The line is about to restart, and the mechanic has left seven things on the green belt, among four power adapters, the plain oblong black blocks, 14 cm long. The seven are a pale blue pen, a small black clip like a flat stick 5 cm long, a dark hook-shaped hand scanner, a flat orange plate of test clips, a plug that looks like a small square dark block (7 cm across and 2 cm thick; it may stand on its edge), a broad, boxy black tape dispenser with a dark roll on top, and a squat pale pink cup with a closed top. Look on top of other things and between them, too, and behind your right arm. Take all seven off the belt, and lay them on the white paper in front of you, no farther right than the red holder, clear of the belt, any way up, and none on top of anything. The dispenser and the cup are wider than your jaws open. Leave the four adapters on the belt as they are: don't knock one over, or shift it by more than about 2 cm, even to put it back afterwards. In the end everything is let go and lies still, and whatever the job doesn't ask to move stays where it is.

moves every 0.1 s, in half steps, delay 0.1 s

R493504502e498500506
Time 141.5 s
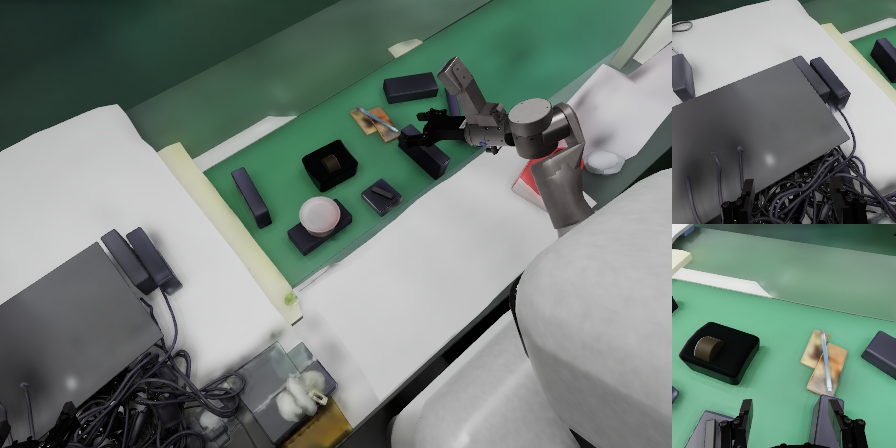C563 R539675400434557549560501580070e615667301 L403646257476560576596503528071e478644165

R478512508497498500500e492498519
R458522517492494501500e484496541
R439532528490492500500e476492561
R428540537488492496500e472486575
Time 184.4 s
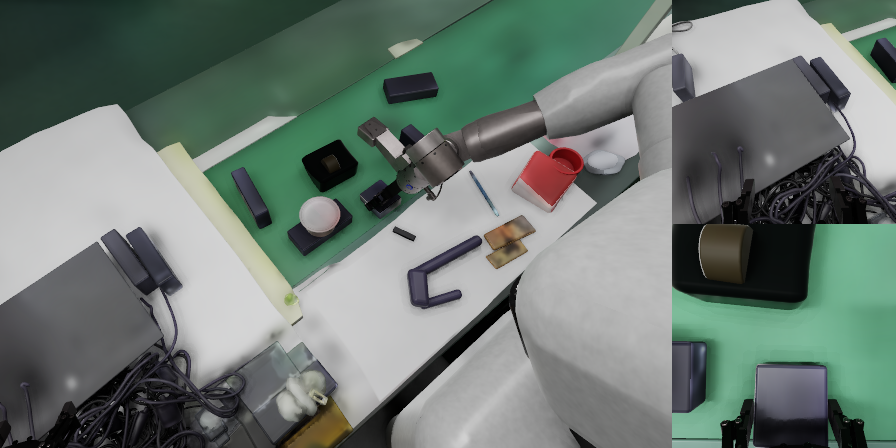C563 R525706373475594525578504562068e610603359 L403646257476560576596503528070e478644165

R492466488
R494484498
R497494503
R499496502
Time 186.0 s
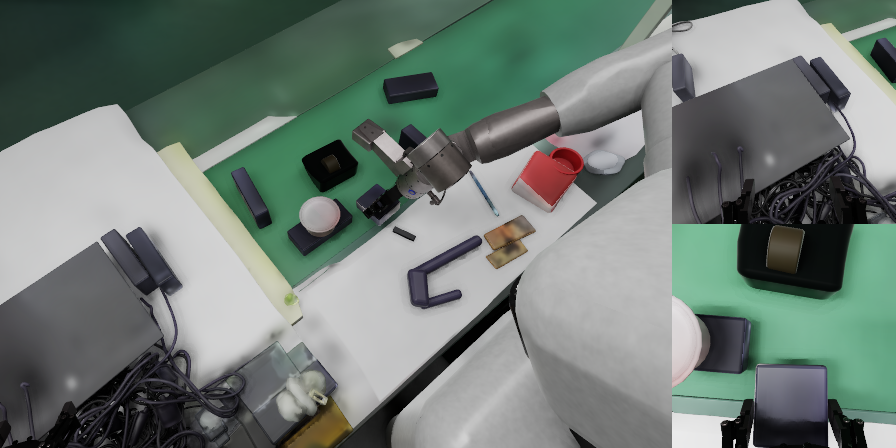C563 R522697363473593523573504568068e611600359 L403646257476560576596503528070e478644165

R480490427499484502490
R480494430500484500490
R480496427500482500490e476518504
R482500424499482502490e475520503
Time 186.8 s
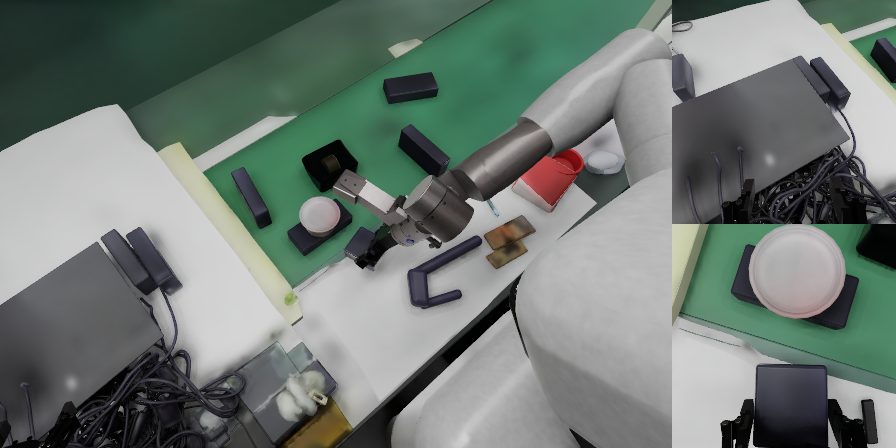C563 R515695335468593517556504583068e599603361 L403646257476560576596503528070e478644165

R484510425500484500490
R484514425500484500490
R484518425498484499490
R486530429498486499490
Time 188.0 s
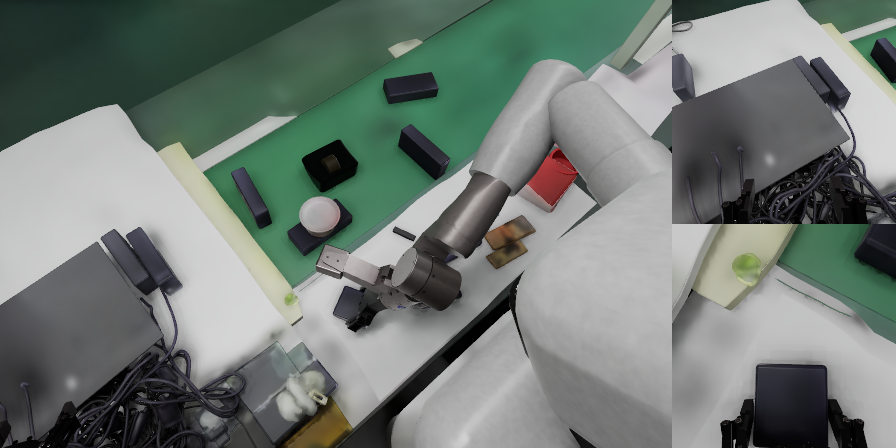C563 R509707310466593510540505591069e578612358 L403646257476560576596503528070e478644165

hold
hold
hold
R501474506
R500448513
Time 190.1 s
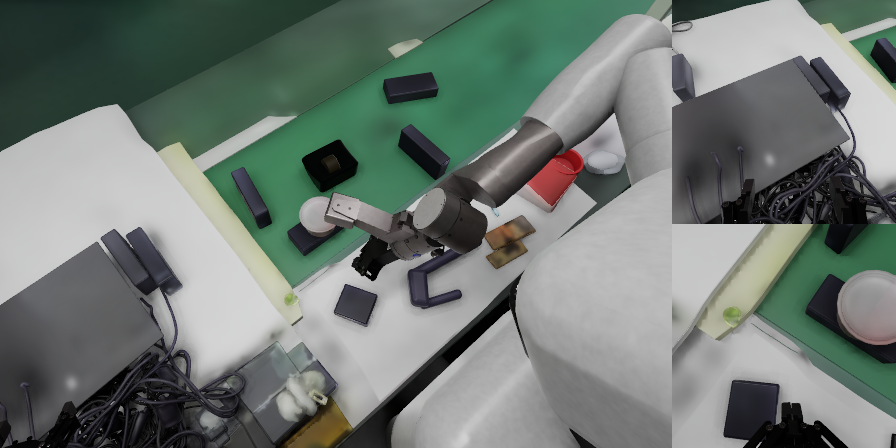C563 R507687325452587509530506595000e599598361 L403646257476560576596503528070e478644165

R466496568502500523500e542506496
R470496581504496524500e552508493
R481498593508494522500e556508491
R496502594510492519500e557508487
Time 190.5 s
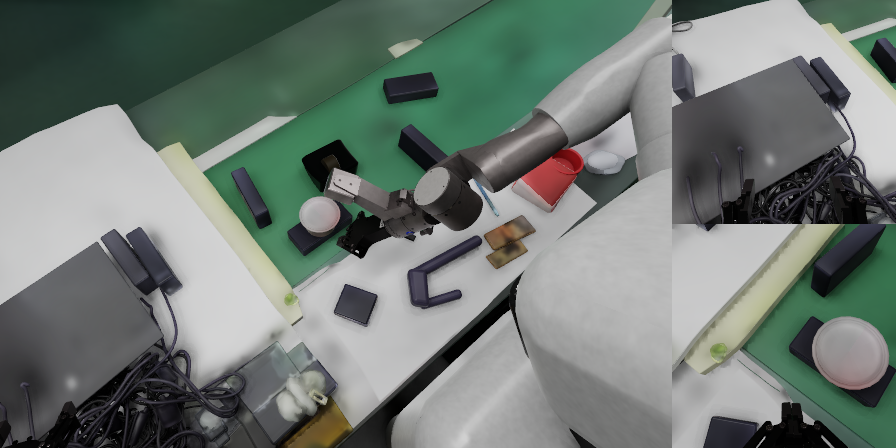C563 R499685337438578509524508597000e607598360 L403646257476560576596503528070e478644165

R512508590510490513500e555508486
R527516581509490508500e554506484
R534518569509490505500e545506485
R534518551509492502500e536504488
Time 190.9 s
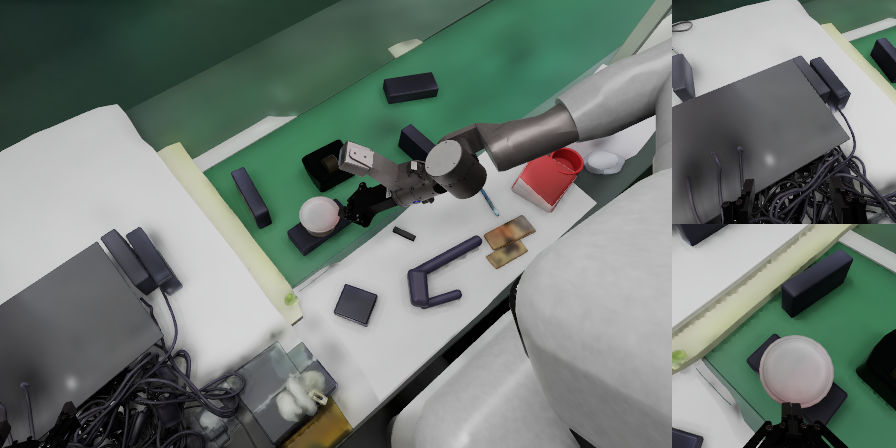C563 R501685353430571508514503599000e617600357 L403646257476560576596503528070e478644165

R525514533506496499500e522504492
R511510514e508502496
R503506505
hold
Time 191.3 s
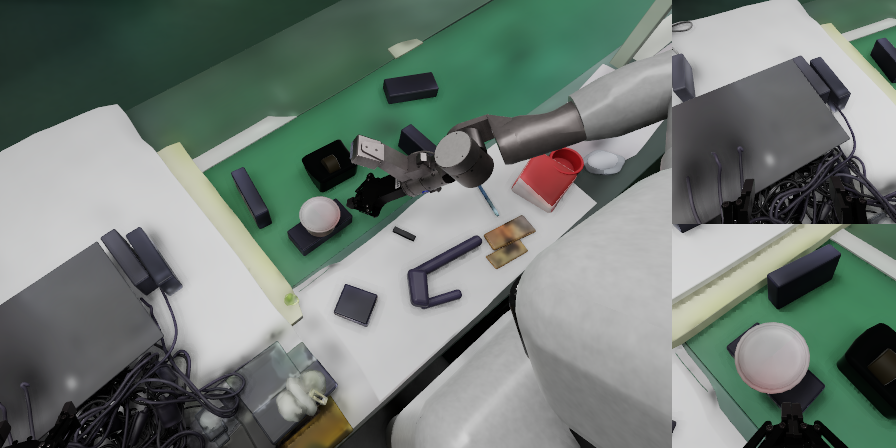C563 R505687358430571508511500599000e621600356 L403646257476560576596503528070e478644165

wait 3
L500502503e499500502
L501506511501502498500e498504506
L505510522504504495500e494508511
L508516535507504495500e493512515
L509520549508506494500e491516521
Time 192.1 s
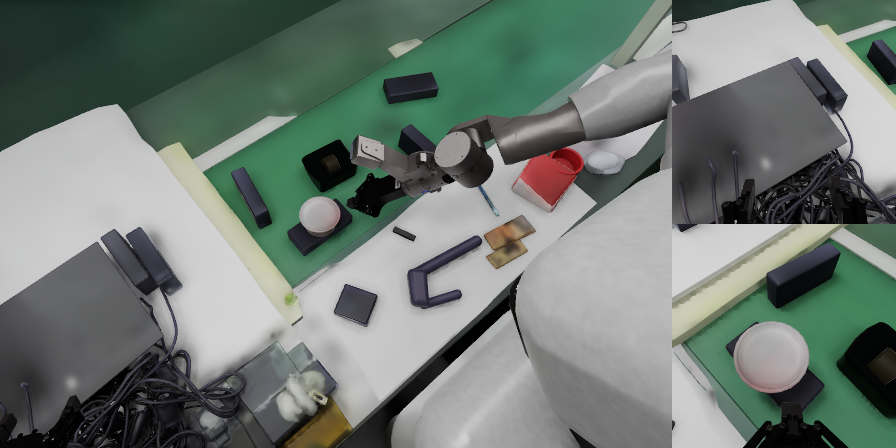C563 R505688358430571508512500599000e621600356 L404647260478559577596501527070e477645167

L515524561509508489500e486520527
L520524573510508490500e482522532
L526528583512510489500e484522536
L535530593510514488500e480522540
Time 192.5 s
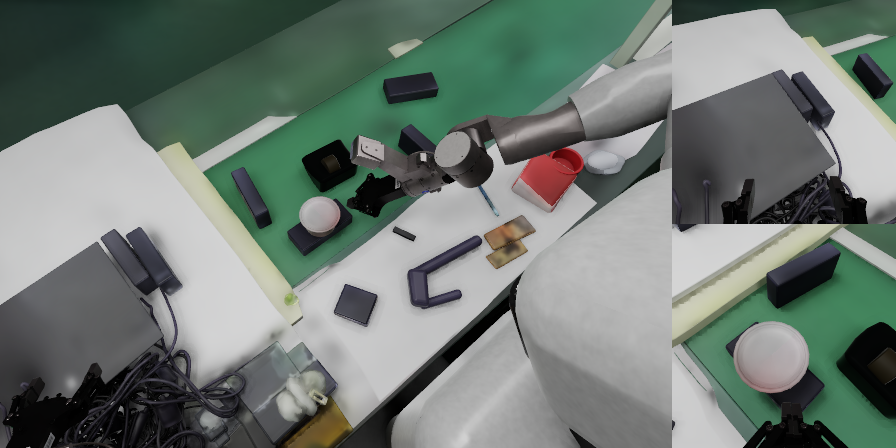C563 R505688359430571508512500599000e621600356 L407652273485555582597494522070e474648172

L539528601510514488500e475522547
L550524610512516489500e474522551
L558524616509518489500e471520554
L565524620506520489500e468516559
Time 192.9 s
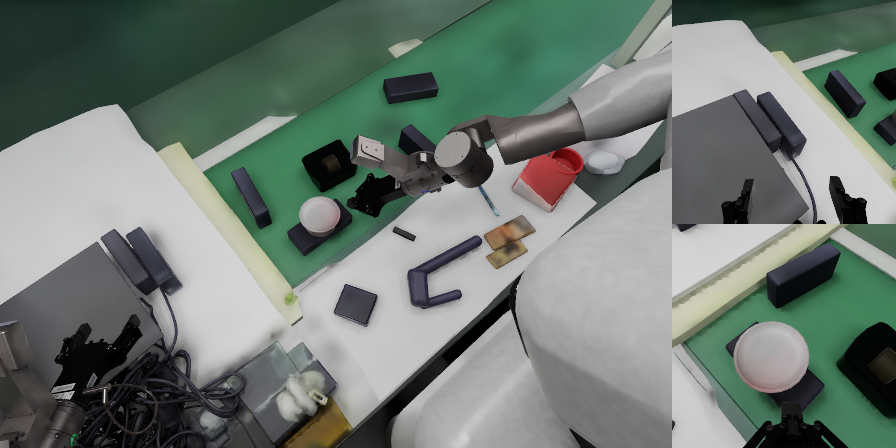C563 R505688358430571508512500599000e621600356 L415658293498550586598485511070e470653181

L574520622506520492500e465512562
L582518621505522494500e467508563
L592520616502522494500e465504565
L594518613500522497500e464500566
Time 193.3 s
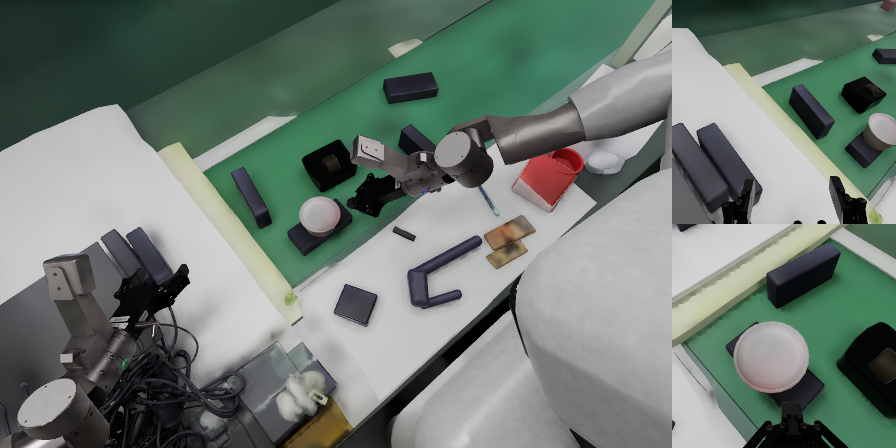C563 R505688358430571508512500599000e621600356 L430662316512547587598479498070e463655192

L599520604497524500500e463494568
L598520595496522502500e464490566
L596524585493520505500e465486565
L594528574494520508500e467482563
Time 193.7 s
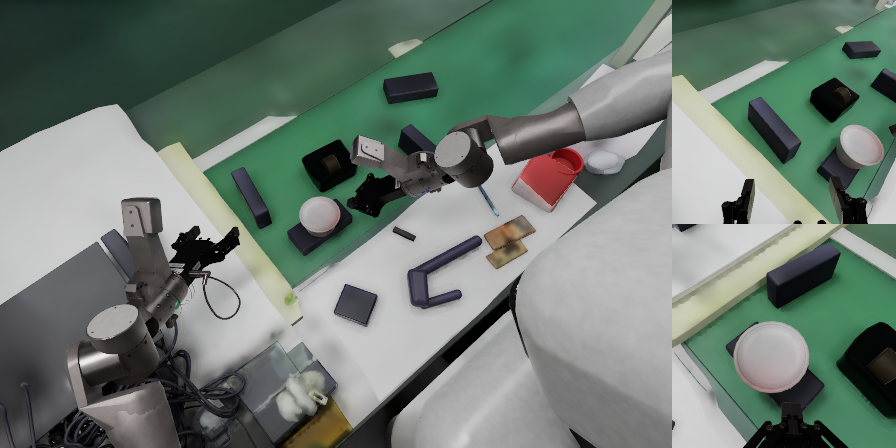C563 R505688359430571508512500599000e621600356 L448667336524549584596479484070e457653205

L588530563491520511500e469478560
L578536550490518512500e471474558
L568536543489516514500e471472554
L558540534490514515500e475470549
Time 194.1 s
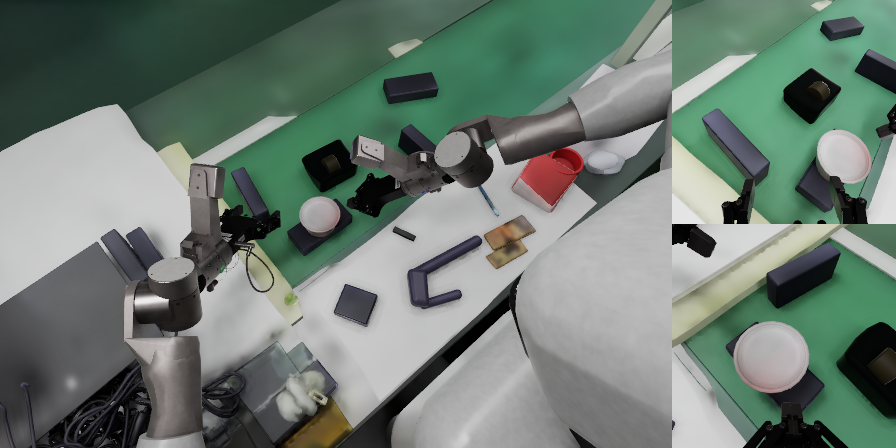C563 R505688359430571508512500599000e621600356 L465674348530556577595484474070e451649216

L545538527490514515500e476470545
L535538518489512517500e480470540
L524536515492508516500e484472536
L520532511493506515500e486474530
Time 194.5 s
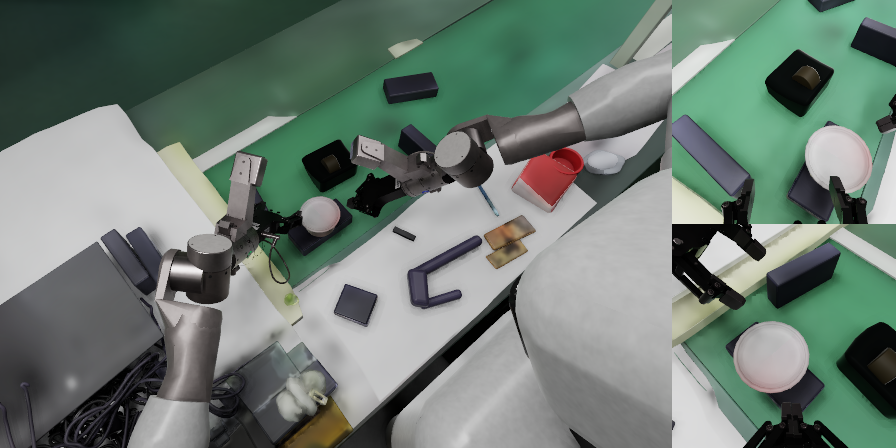C563 R505688359430571508512500599000e621600356 L473681352530565570594493467070e446644225

L511530506493506512500e488478524
L506522505494504511500e491482521
L502516504495502509500e493486515
L504510501498502506500e495490509
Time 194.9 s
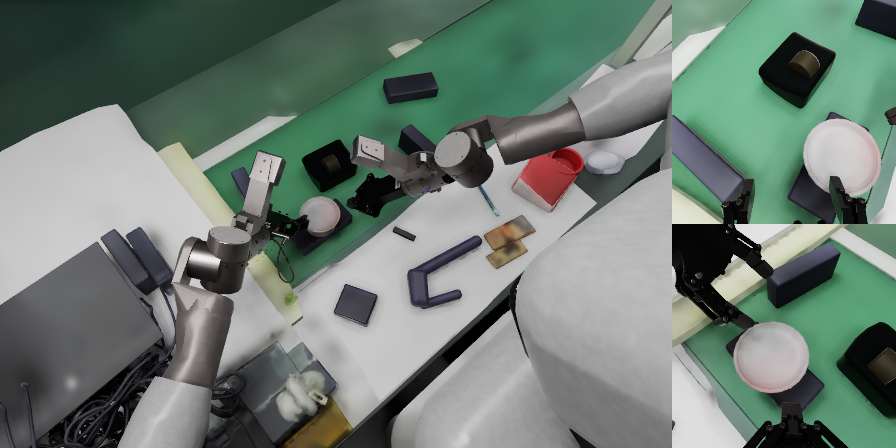C563 R505688359430571508512500599000e621600356 L475687354526570566593499464070e444640229

L502504501e497496503
hold
hold
hold
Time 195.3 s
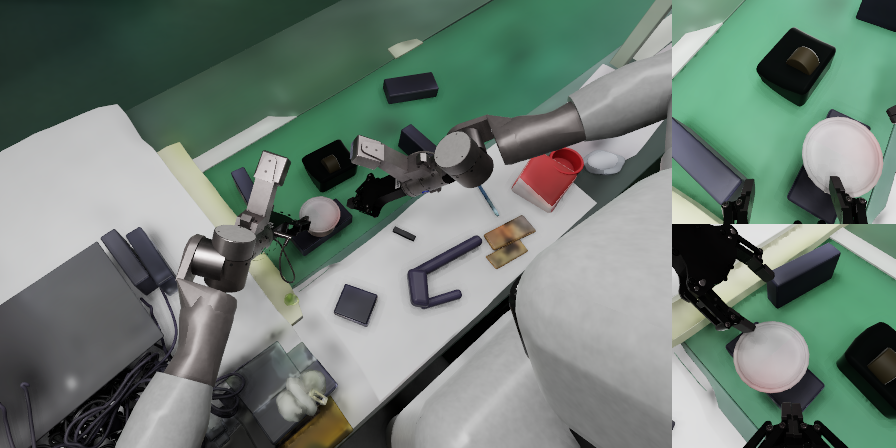C563 R505688359430571508512500599000e621600356 L475688354526571566593500464070e444639230

hold
L500500500500500500460
L500500500500500500460
L500500500500500500460
L500500500500500500460
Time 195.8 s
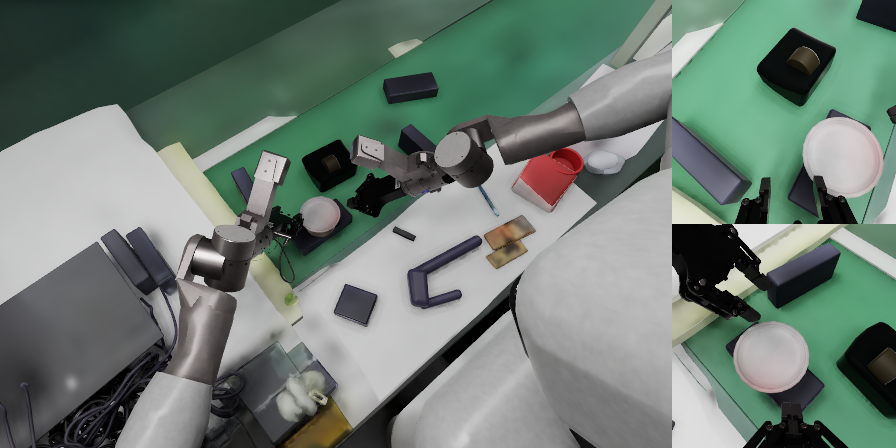C563 R505688359430571508512500599000e621600356 L475688354526571566593500464035e444639230

L500500500500500500471
L500500500500500500487
hold
hold
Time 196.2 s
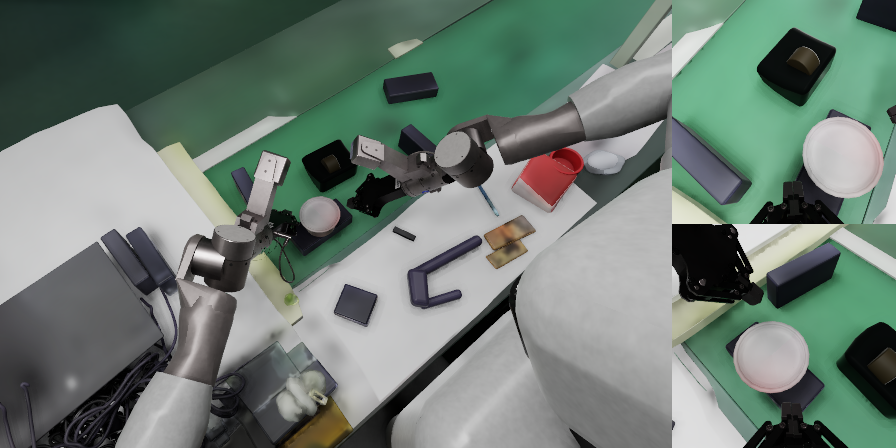C563 R505688359430571508512500599000e621600356 L475688354526571566593500464000e444639230

hold
R497512500 L503510500
R494522498 L506522499
R494530498 L510530498
R497518497 L507520498
R498518499 L504518498
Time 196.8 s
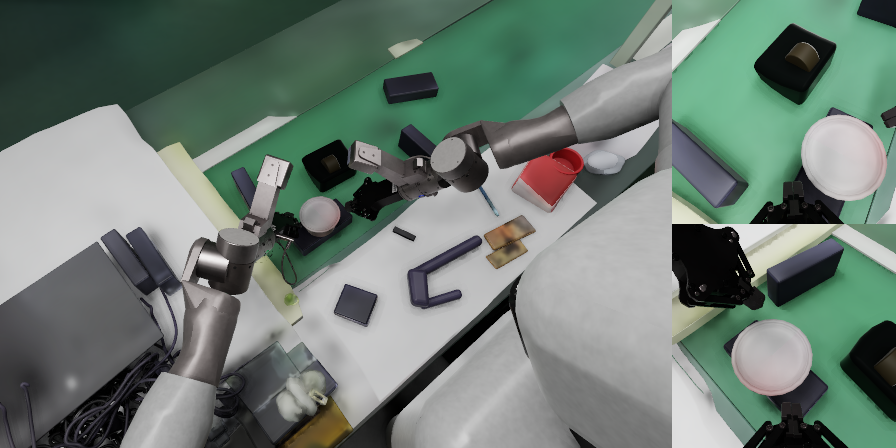C563 R504691358430571508511500599000e618601357 L476691354526571566593500464000e445640230

R497520500 L501520498
R500524500 L503526497
R500520500 L503522497
R494514498 L508516499
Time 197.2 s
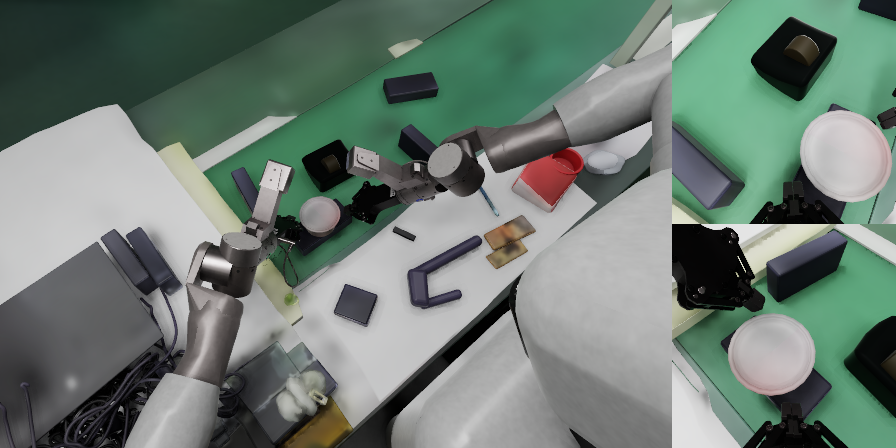C563 R503695358430571508511500599000e616603358 L476694354526571566593500463000e445641230

R488510498 L513512500
R491504498 L512508502
R492500501 L510504500
R490496500 L510500500
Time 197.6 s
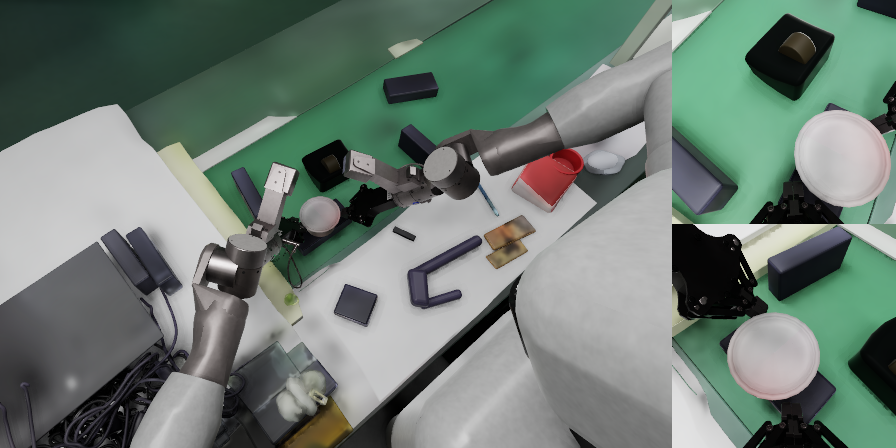C563 R502697358430571508511500599000e614604358 L478696354526571566593500464000e446642231

R488494498 L511498499
R487492497 L516494500
R488492498 L517494501
R490486500 L520490501
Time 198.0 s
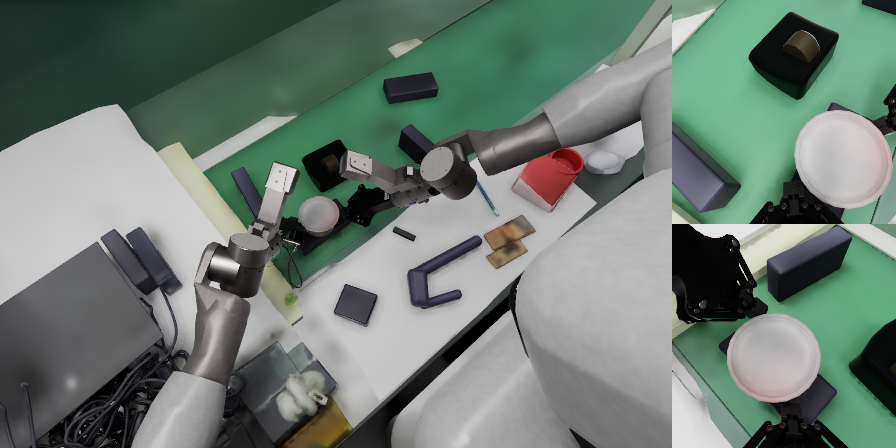C563 R501697358431571508512500599000e613604358 L478696354524571566594502465000e446642231

R488478498 L521484499
R488468498 L521474499
R488460498 L520468501
R488468498 L520478501501504496500
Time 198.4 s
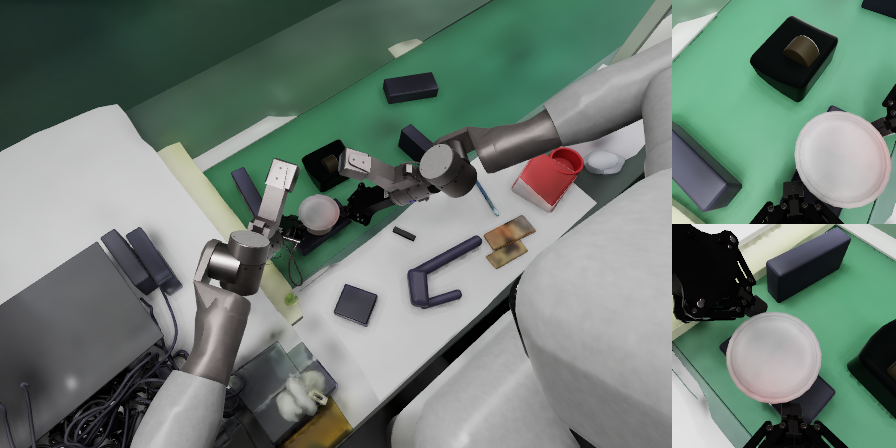C563 R501695358431572509512500599000e613603358 L478693354523572566594502465000e446642231

R487478497 L520488498
R489486494 L521496496
R490486497 L521496496
R490486497 L521498496
R490486497 L521498496
R490486497 L520498498
R490486497 L520498498
R490486497 L521498496
R490486497 L520498498
R490486497 L520498498
R490486497 L520498498
R490486497 L520498498
R499484492 L530496491
R509482486 L541494484501502496500
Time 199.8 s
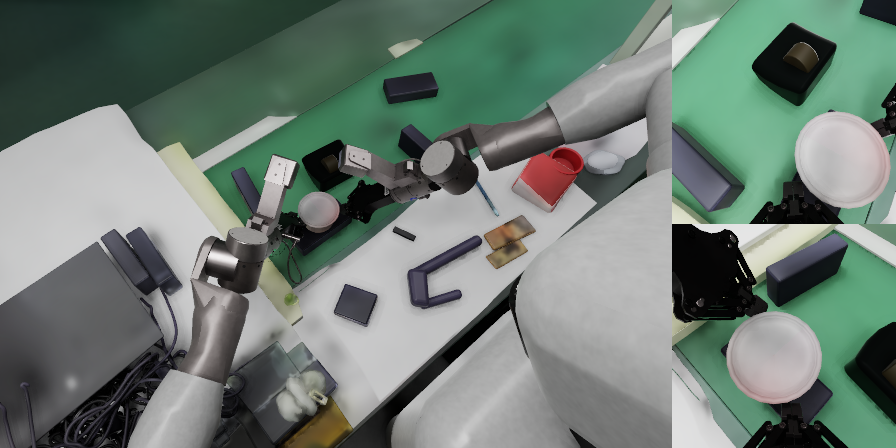C563 R501693358431572509512500599000e615602358 L478691354523571566594502465000e446642231

R515482481499496504500 L548494479501500496500
R514482483500494503500 L546494478
R513484484500494503500 L545496480498500496500
R513486484500494503500 L545498480498498496500
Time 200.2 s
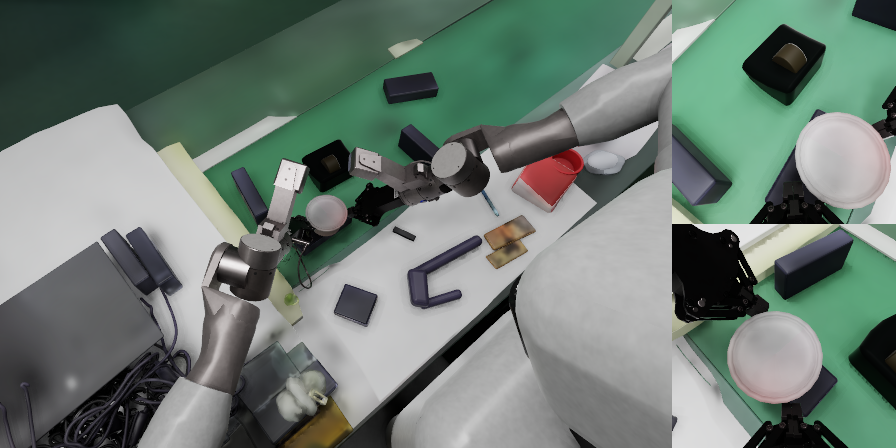C563 R505692355431572507510500599000e619601357 L482690351521571567594502467000e447644229

R515488484500494503500 L549500481
R517488483499494504500 L549500478501500496500
R517488483499494504500 L549498478501498496500
R515488484500494503500 L549498478499498494500e506508492
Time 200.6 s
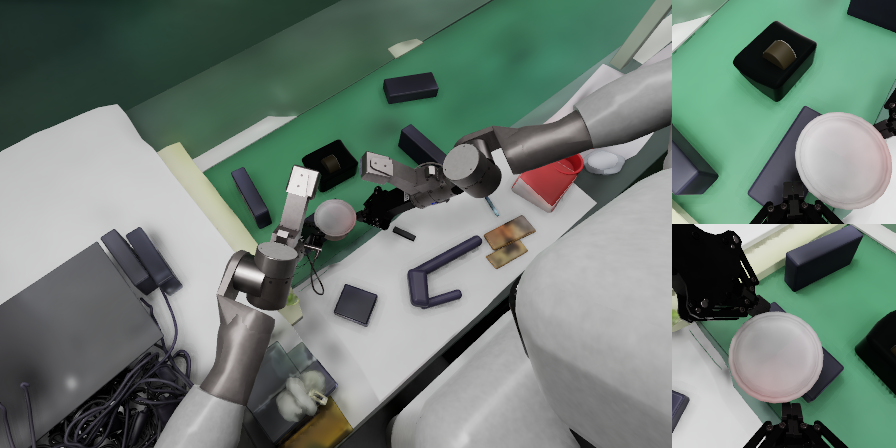C563 R510692353431572504506500600000e624601355 L487690348519571568596503471000e449647227

R514488486500494503500 L548498479499498494500e502504494
R514488483500494503500 L546500478
R514488483500494503500e529508483 L547502477501500496500
R514490483499494504500e529508483 L547502477499498494500
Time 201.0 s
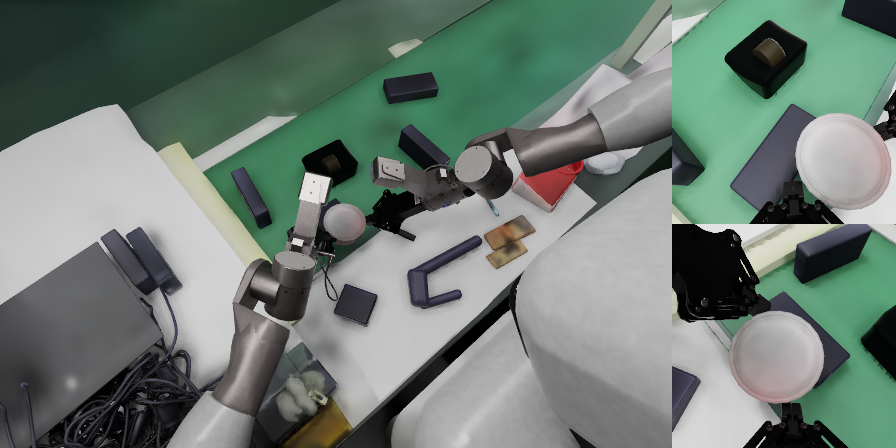C563 R515692350431572502503500600000e628601352 L492690345516571569597503474000e451649225

R515490481499494504500 L550502476499498494500
R515490481500494503500 L549498478499498494500e510510498
R515492481499492502500 L549500478499498494500e506506499
R514492483499492504500 L548502479500500497500
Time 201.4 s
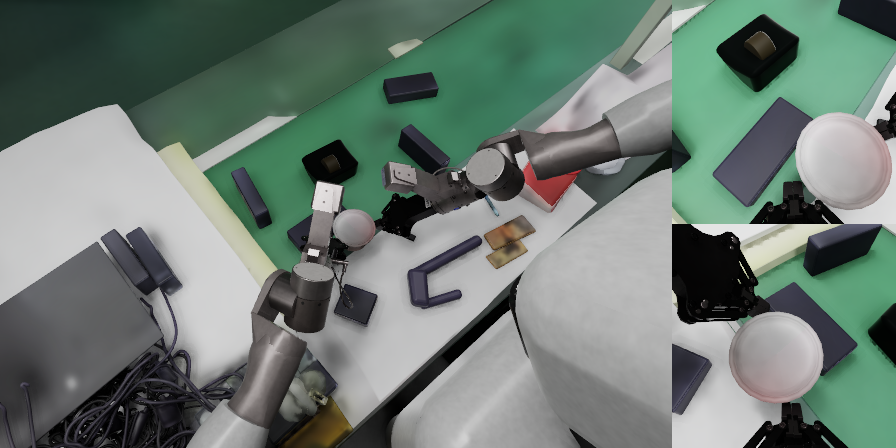C563 R519692347431572499499500600000e634602349 L496690341513571570598502479000e454652224

R514492483499494504500 L549504478498500496500
R515492481500494503500 L547506477498498493500
R514494483500494503500 L547506477499498494500
R514496483499494504500 L546508478e508506499
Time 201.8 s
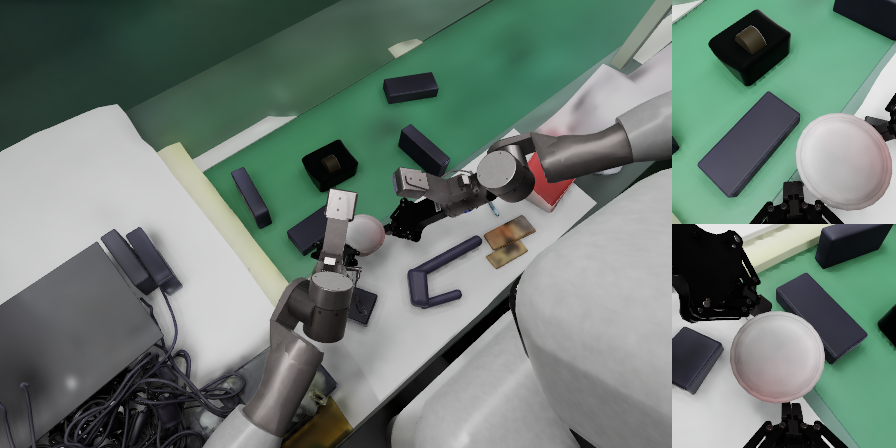C563 R524693345431572496495500600000e638602346 L501691338510571570598503483000e456654223

R514498483499494504500 L548510479499500494500e504504501
R512500482497494503500 L546510478498500496500
R510504482497494503500 L543514478498498496500
R508508484500494503500 L542520480
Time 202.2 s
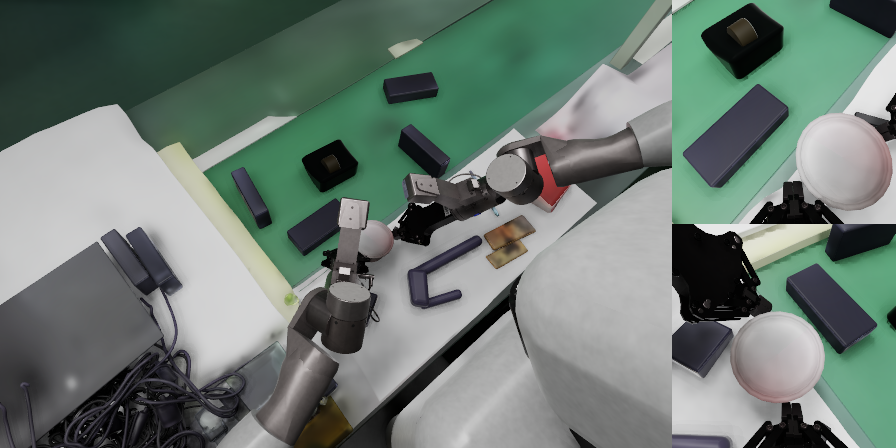C563 R528695343431572494491500600000e641602344 L506693335508570571599503486000e458656222

R510512485500494503500 L542522480499500494500e510508498
R508512484499494504500e508510494 L541522482
R503512487e503512497 L535524485498502496500
R498512490 L530524488
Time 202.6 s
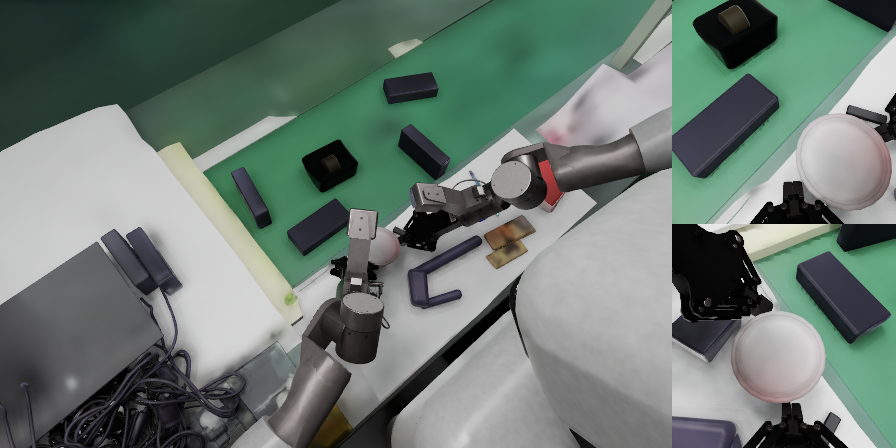C563 R531699341431572492488500599000e641603343 L509696333506570571599502489000e460658221

R494516492499496502500 L526528490498500496500
R491518492 L523530490
R495512493 L519526490
R499506494 L516518490498504496500
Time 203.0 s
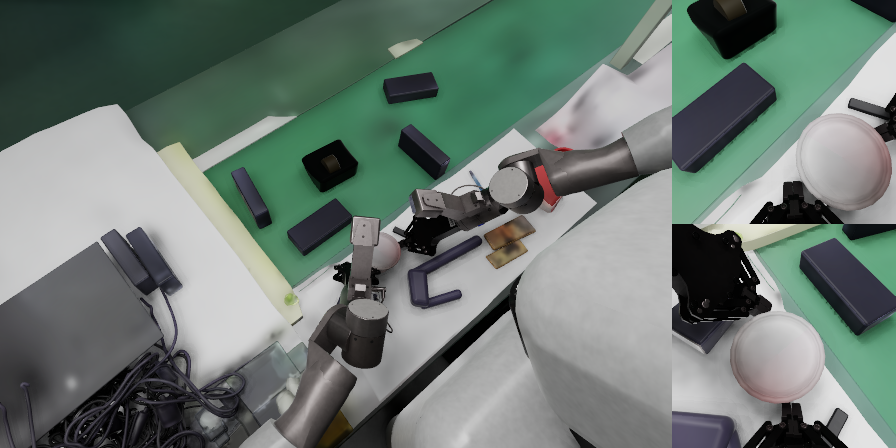C563 R532704341431572491487500599000e640604344 L510701332505570571599503490000e461658220

R501500498 L507512488
R504500501 L502510488
R509494505 L495502491
R515492507 L489494491
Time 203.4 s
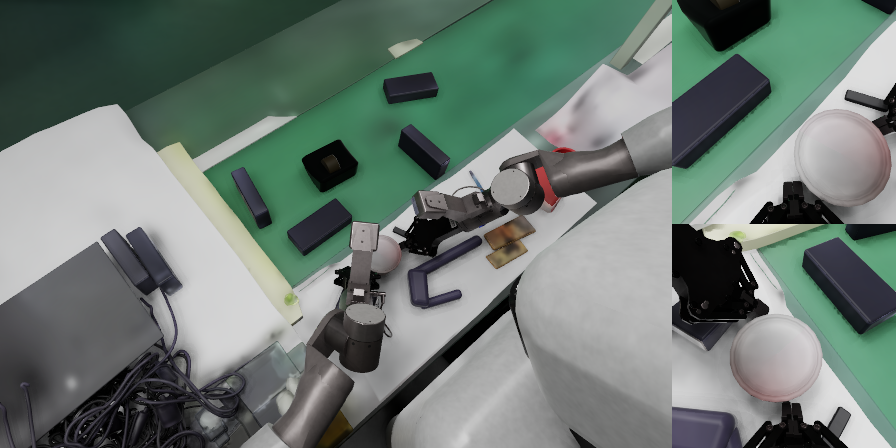C563 R533704340430571490486500599000e640604344 L511703331508571570599501489000e460658219

R507482511 L491484495
R498472512 L496478499
R493466515502498501500 L500474500
R493466515 L500474500
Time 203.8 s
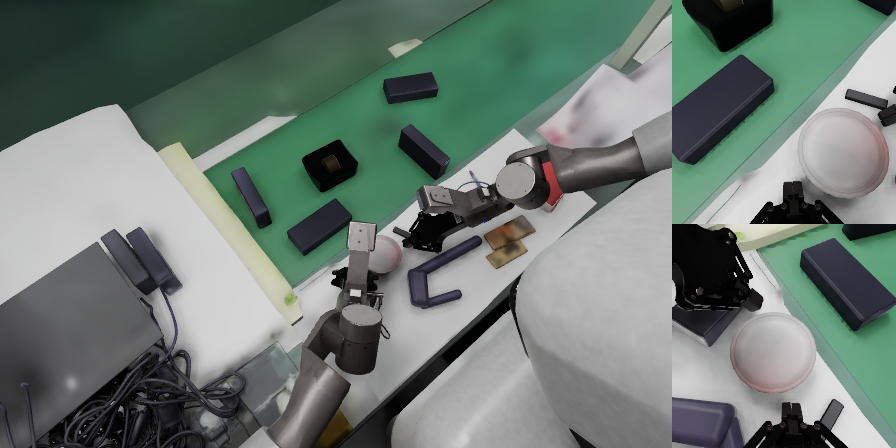C563 R534701342431571489485501599000e643603342 L509701330508571570599501488000e459657218

R494478511 L502482501
R493482515503498500540 L500482503501502498500
R492482519504496498540 L500480500498504499500
R490476528506496499540 L497474500500506500500
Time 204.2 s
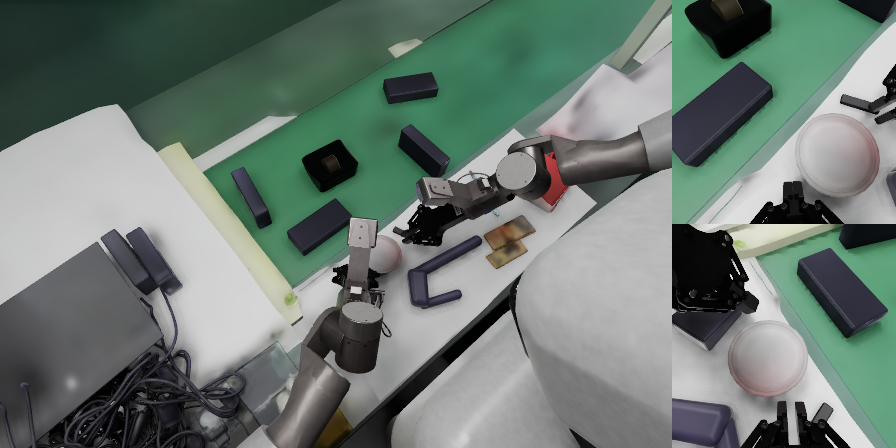C563 R533697344431572489484500599017e644603341 L510697330509571570599500487000e459657218

R490476528506496499522 L496474502500506500500
R491480526506496499509 L497478500500506500500
R495488516 L499486502
R497494507 L498494499
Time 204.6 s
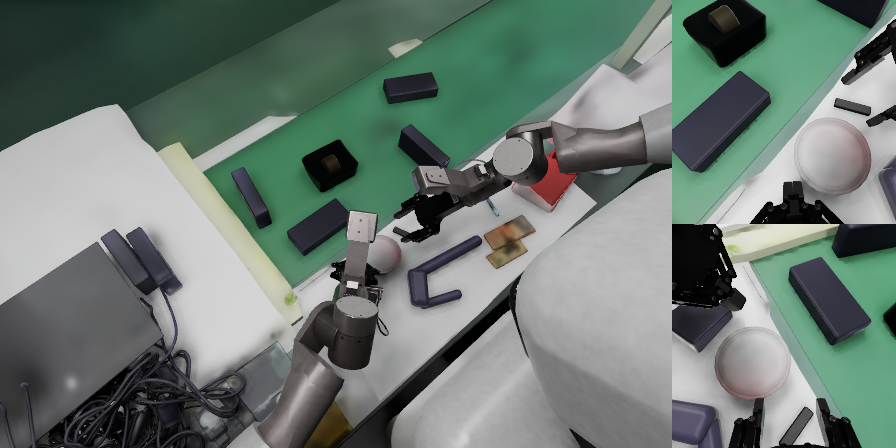C563 R532694348432573489481497598048e644602341 L510693330512571569599500483000e457655219

R497498503
R497498503
R497496503
R499496502
hold
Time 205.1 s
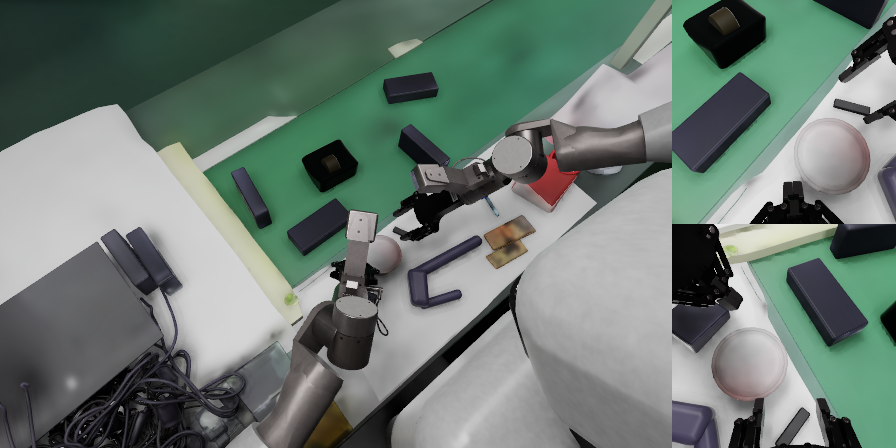C563 R532693349432573489480496598048e644602341 L510693330512571570599500483000e457655219

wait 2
R499500507e497500503
R497504523503496500500e490502510
R493510546507492498500e479502519
R487514567511490496500e469506526
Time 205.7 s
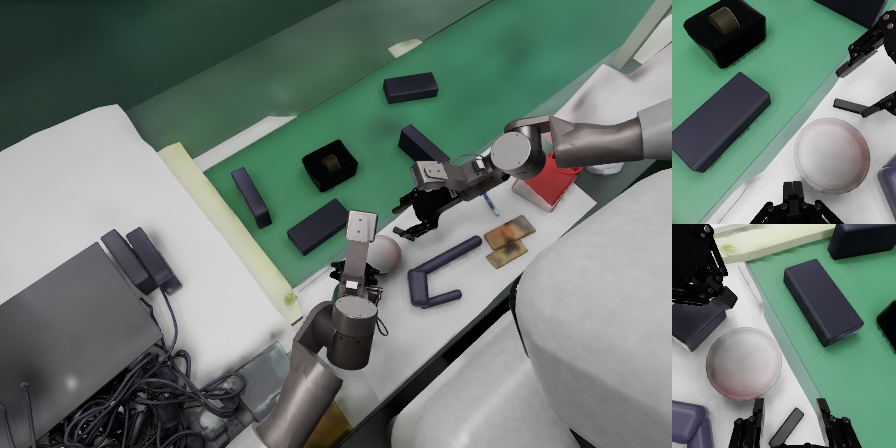C563 R531693352433573489479495598048e642602343 L510693330512571569599500483000e457655219

R483514584514488496500e458508533
R476512596514484496500e450510536
R471508608515484494500e440512539
R464504610517484495500e434516539
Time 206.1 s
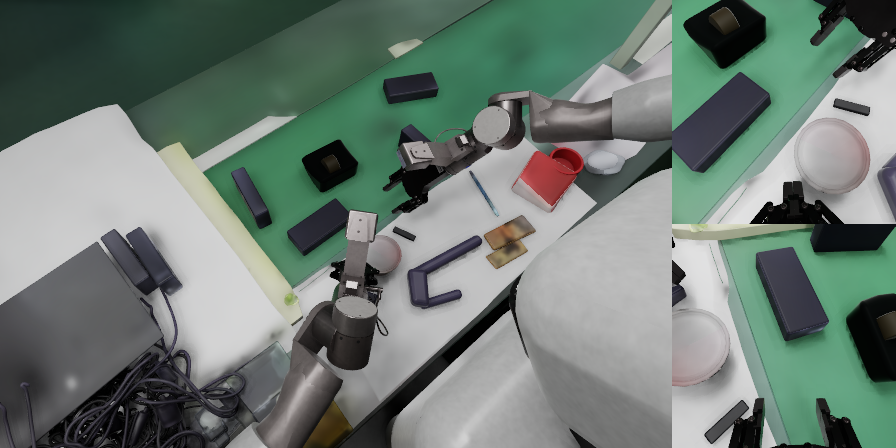C563 R528695368436576489469488594048e634604349 L510692330512571569599500483000e457655219

R461500608514484496500e430518536
R460496604512484494500e425522532
R459494598512486494500e423524528
R460496584508488496500e423526522
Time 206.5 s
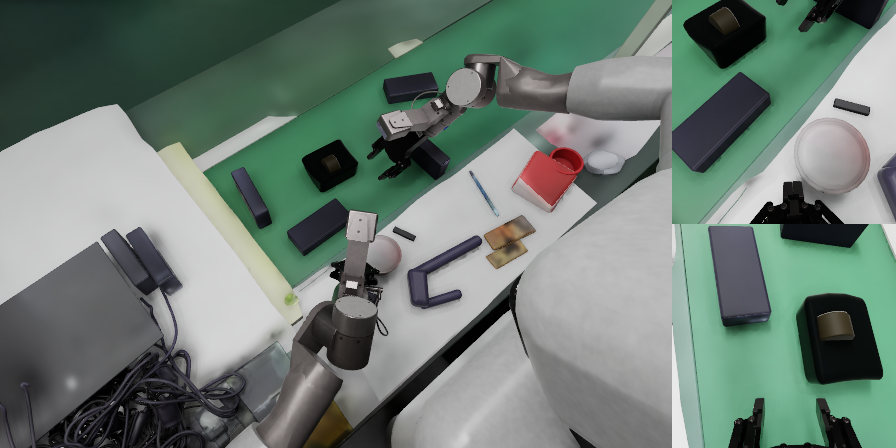C563 R520695389440579489457480588048e620607355 L510692330512571569599500483000e457655219

R466498570504490495500e425526516
R472502557502492494500e429526512
R477504544501492493500e435526507
R483508530499494494500e443524503
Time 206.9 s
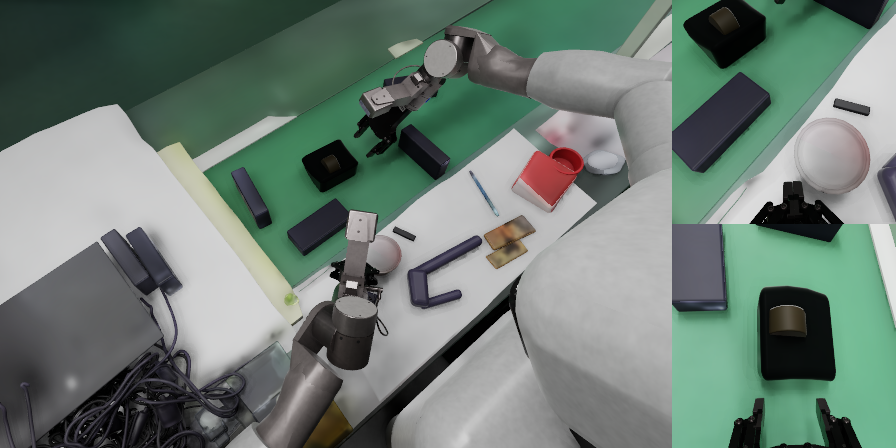C563 R514694403445582486449480584048e607612359 L510692330512571569599500483000e457655219

R486510520497498497500e453518501
R493510512497498497500e464514499
R498508506e477510500
R499506502e488506498
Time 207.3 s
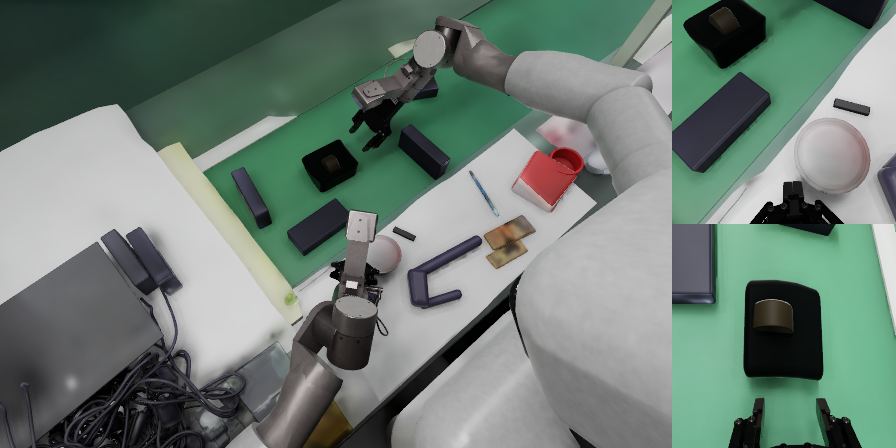C563 R512695406447583484447482583048e599615359 L510692330512571569599500483000e457655219

R501506498
R501504498
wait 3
L498502506e502502504
L494504521e503502513
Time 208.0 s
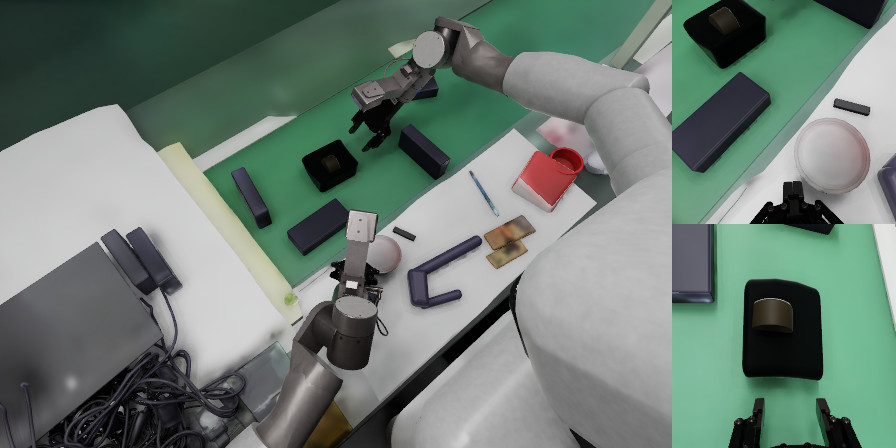C563 R512695406447583484447482583048e598615359 L510693330512571569599500483000e457655219

L484506541504500501500e504500521
L475506562507500501500e502498530
L467508576507500501500e503498538
L458506590507500501500e503496547
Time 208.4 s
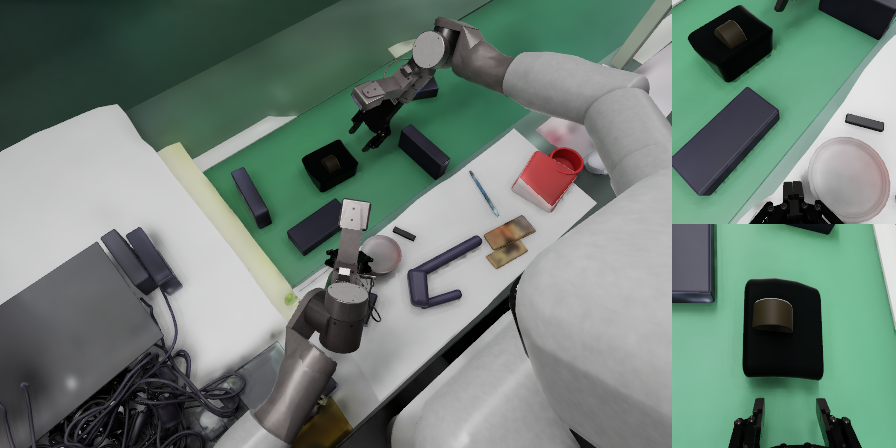C563 R512695406447583484447482583048e598615359 L507694339513569571598500482000e457655224

L453504599509502502500e504492552
L448502605509504502500e505490558
L447500604507506501500e505486561
L444498601506508502500e506482562
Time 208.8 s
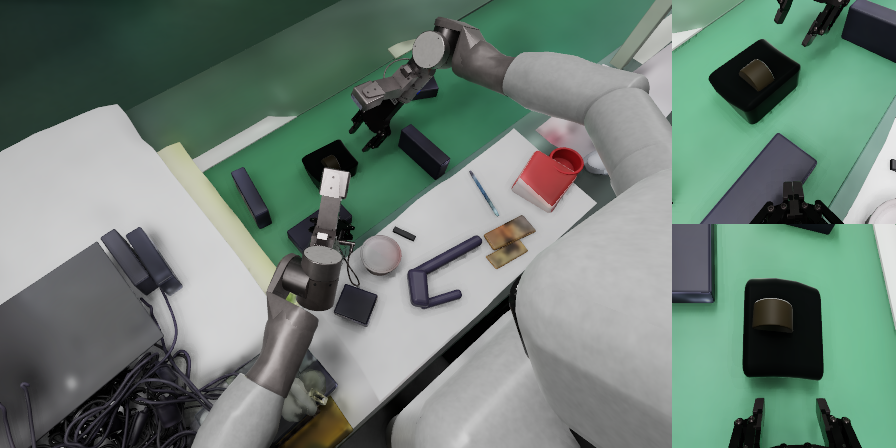C563 R512695406447583484447482583048e598615359 L498694358515565575598502479000e458653234

L441498594505510504500e508480563
L445498584500510503500e511476563
L451500573497512503500e511474563
L457500563496512502500e512472559
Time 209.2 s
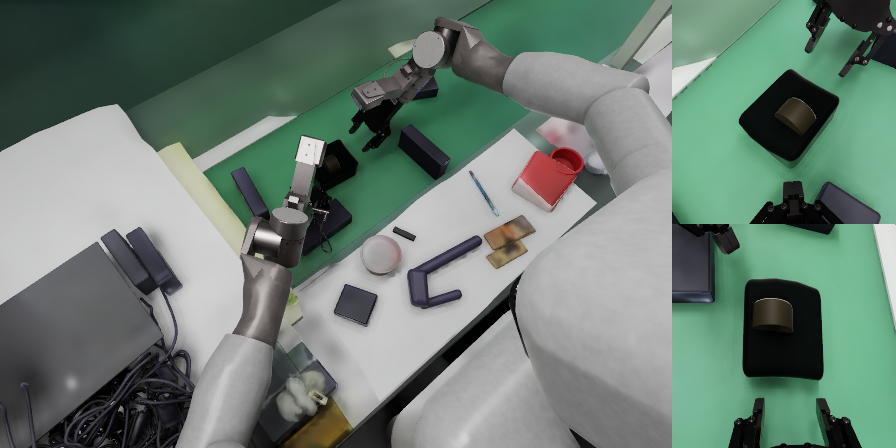C563 R512695406447583484447482583048e598615359 L488694375520564574595504470000e460649246

L461504548494512501500e513472554
L467504538492512501500e512472549
L474506525492512501500e513474544
L480504518493510499500e511476537
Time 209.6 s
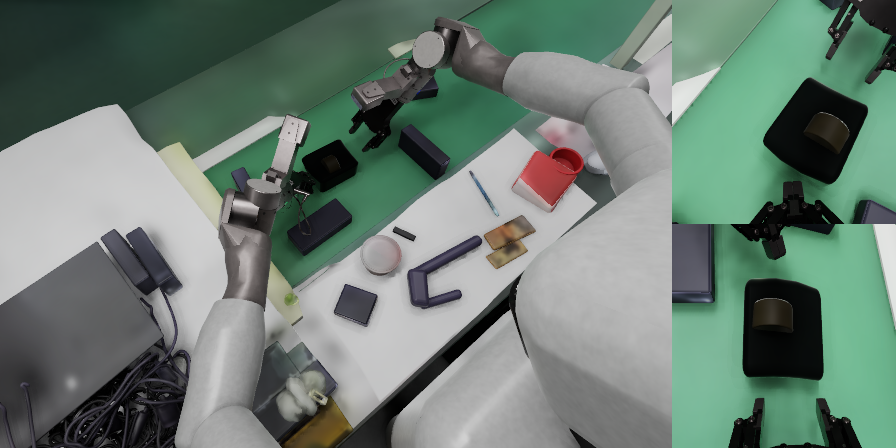C563 R512695406447583484447482583048e598615359 L482695384527567569592503461000e462644256

L484506510493508499500e510480529
L489504507493506499500e510484523
L495502503496504499500e506490515
Le502496507
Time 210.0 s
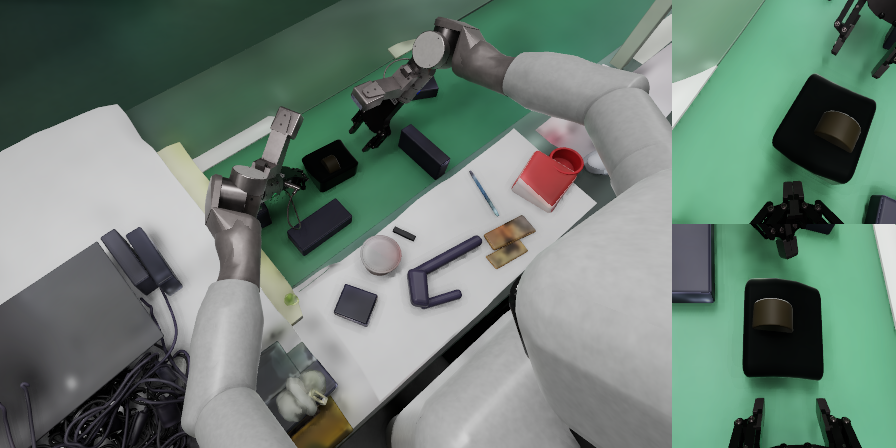C563 R512695406447583484447482583048e598615359 L479696385531570564590500456000e464641261

hold
hold
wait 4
R497512497 L506512502
R494522495498500499500 L507522503
